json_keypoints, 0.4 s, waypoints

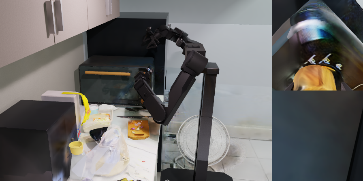R 341 -288 463, 77 2 -63, 35 -85 40, 99. L 335 -77 271, -1 -100 0, -70 1 -71, 42. Camera 134 1776 839, 13 -93 -34, -99 -14 0
{"right": {"points": [248.3, -290.0, 538.8, 320.5, -237.0, 439.2, 361.8, -338.3, 486.6]}, "left": {"points": [336.0, 43.0, 271.2, 313.1, -76.7, 248.6, 356.8, -77.2, 293.2]}}

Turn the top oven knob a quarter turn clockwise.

{"left": {"points": [336.2, 44.3, 269.9, 309.3, -75.6, 242.5, 362.6, -75.8, 296.6]}}
